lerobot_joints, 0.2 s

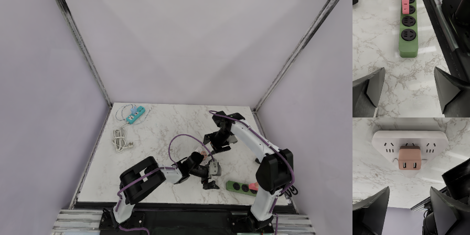R joints 20 112 97 -76 -9 90, 327 -116 135, -6 16 -98, -93 -36 0, 64. L joints -56 116 55 40 43 14, 184 -160 85, -17 -95 -25, -98 18 2, 77. Camera -41 72 876, 62 -1 -79, 2 -100 3
{"right_j1.pos": 19.5, "right_j2.pos": 112.2, "right_j3.pos": 97.5, "right_j4.pos": -75.7, "right_j5.pos": -9.1, "right_j6.pos": 89.6, "right_grip.pos": 75, "left_j1.pos": -55.8, "left_j2.pos": 115.8, "left_j3.pos": 55.4, "left_j4.pos": 39.7, "left_j5.pos": 42.7, "left_j6.pos": 14.0, "left_grip.pos": 90}

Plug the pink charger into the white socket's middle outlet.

{"right_j1.pos": 19.4, "right_j2.pos": 112.9, "right_j3.pos": 97.7, "right_j4.pos": -75.6, "right_j5.pos": -9.6, "right_j6.pos": 89.7, "right_grip.pos": 75, "left_j1.pos": -55.8, "left_j2.pos": 115.8, "left_j3.pos": 55.4, "left_j4.pos": 39.7, "left_j5.pos": 42.7, "left_j6.pos": 14.0, "left_grip.pos": 91}
